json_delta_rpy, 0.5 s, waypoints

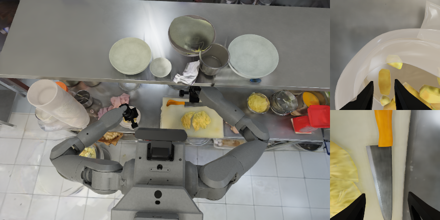R 544 -204 131, -1 2 -100, 100 -1 -1, 53. L 418 223 32, 7 -14 -99, -42 89 -16, 26. Camera 24 -9 1409, 32 0 -95, 4 -100 1

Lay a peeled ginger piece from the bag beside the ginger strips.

{"right": {"position": {"x": 0.1, "y": -0.1, "z": 0.1}, "grip": 0.60}, "left": {"position": {"x": -0.9, "y": -2.7, "z": -8.3}, "rotation": {"roll": -0.1, "pitch": 0.0, "yaw": -0.1}, "grip": 0.30}}
